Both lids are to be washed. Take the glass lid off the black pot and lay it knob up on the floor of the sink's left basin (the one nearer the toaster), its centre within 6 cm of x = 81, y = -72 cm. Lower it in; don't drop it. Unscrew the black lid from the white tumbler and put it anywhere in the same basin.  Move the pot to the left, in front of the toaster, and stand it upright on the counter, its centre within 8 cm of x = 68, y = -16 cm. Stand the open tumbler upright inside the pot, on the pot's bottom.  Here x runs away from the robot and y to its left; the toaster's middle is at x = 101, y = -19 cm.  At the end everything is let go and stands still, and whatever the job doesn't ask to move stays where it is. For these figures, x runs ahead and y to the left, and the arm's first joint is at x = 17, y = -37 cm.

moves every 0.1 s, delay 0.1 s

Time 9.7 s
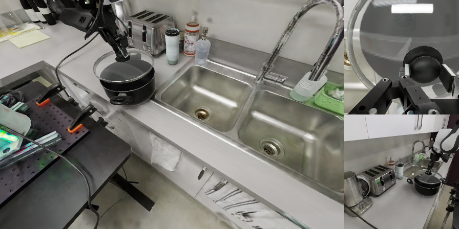C552 R449576384510598514418500558045e392427320

R501502502
R501502502
R509502501
R517502501
R537502500
R555502499
R575503499
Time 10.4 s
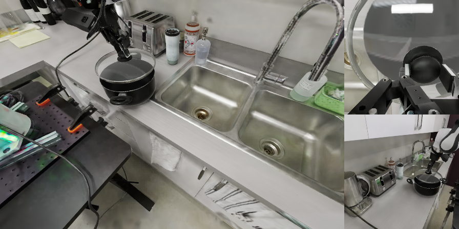C552 R452575383510598514419500559045e393428321

R588504499
R594506500
R596508501
R595510503
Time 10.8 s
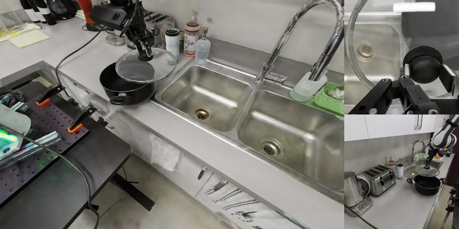C552 R479573380512598514420501560045e403432324

R594512504500497501490
R593518506501497502490
R593525507501497502490
R589539509501498502490
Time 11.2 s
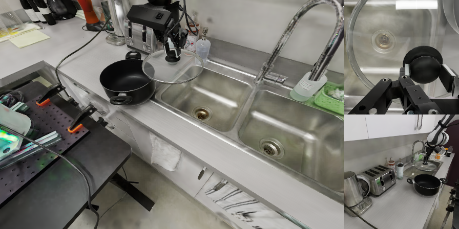C552 R505574378512599512420502559045e417440328

R586551512502498502490
R579565515502497502490
R574574517502497502490
R566582518503497502490
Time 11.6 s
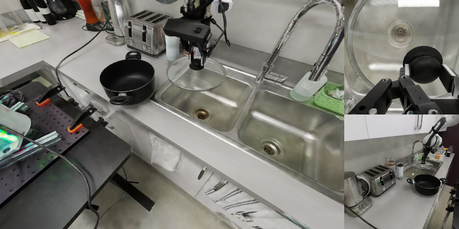C552 R528586377512599511420503560045e432455333

R561587519503498502490
R549592518504498502490
R539596517504498501490
R528599516504497501490
